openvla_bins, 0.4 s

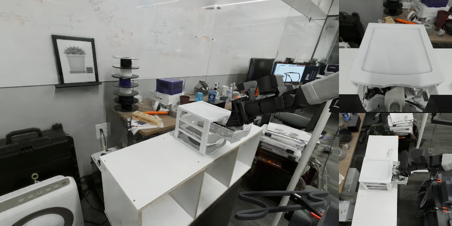R 253 46 677, -57 18 80, 77 -21 60, 32. Camera 430, 8 -93 -37

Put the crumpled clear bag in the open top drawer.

128 128 128 128 128 128 142
